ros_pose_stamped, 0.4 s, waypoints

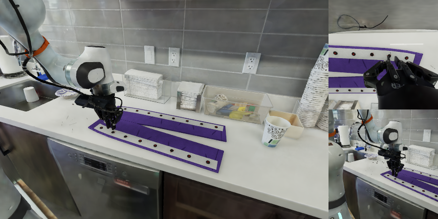R 427 76 41, 1 -1 -100, -19 98 -1, 24. Camera 28 -467 481, 74 47 -49, 55 -84 1
pose: {position: {x: 0.4271, y: 0.0756, z: 0.0409}, orientation: {x: -0.097, y: 0.995, z: -0.005, w: 0.007}}
gripper: {position: 0.0240}

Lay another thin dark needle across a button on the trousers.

pose: {position: {x: 0.3538, y: 0.2137, z: 0.0591}, orientation: {x: -0.350, y: 0.937, z: 0.000, w: 0.000}}
gripper: {position: 0.0236}
